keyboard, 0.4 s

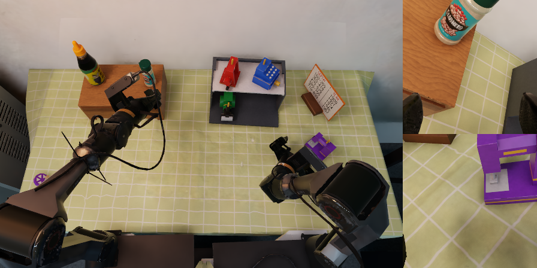R 292 811 296, 49 58 65, 66 24 -72, 98. L -166 677 411, 20 61 77, 82 -53 20, 68. Camera 861, -1 91 40, 100 1 0

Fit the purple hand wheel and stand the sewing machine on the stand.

R> d26 f6 s1 k4 e1 l8 L> a55 f18 s5 k5 q8 l1
